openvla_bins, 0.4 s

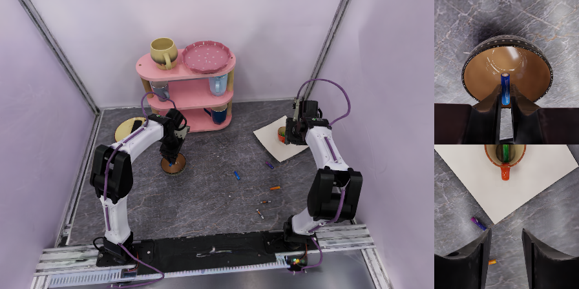R 310 -14 952, 6 2 100, 100 8 -6, 39. L -191 67 990, 6 45 89, 93 30 -21, 9. Camera 925, -1 -57 -82

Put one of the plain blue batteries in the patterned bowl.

128 128 128 128 128 128 118 128 141 146 128 128 128 0
